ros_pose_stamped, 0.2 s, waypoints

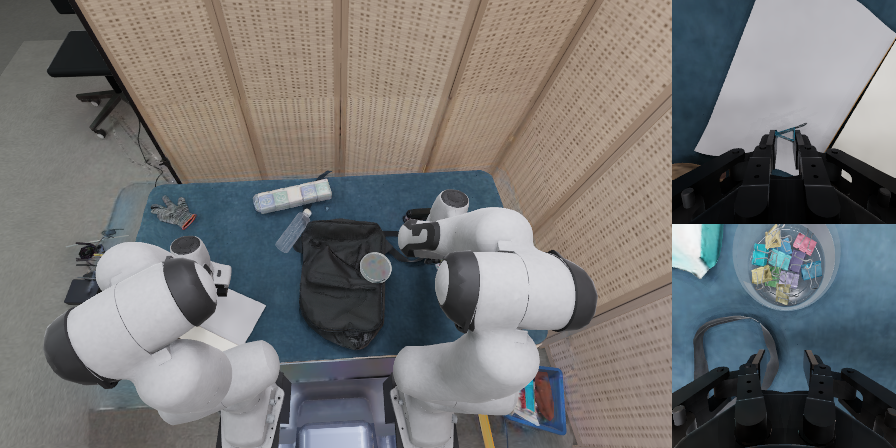R 415 -304 96, -1 -1 -100, -100 -5 1, 37. L 265 407 58, -13 10 -99, -99 -5 13, 16. Camera -96 2 1160, 51 0 -86, 0 -100 0
right_pose: {position: {x: 0.4146, y: -0.3043, z: 0.0955}, orientation: {x: 0.725, y: -0.689, z: 0.000, w: 0.004}}
right_gripper: {position: 0.0372}
left_pose: {position: {x: 0.2646, y: 0.4073, z: 0.0585}, orientation: {x: 0.719, y: -0.690, z: -0.082, w: 0.011}}
left_gripper: {position: 0.0158}

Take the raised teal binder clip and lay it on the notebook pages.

right_pose: {position: {x: 0.4146, y: -0.3043, z: 0.0954}, orientation: {x: 0.725, y: -0.689, z: 0.000, w: 0.004}}
right_gripper: {position: 0.0375}
left_pose: {position: {x: 0.2662, y: 0.4080, z: 0.0513}, orientation: {x: 0.719, y: -0.690, z: -0.081, w: 0.007}}
left_gripper: {position: 0.0002}
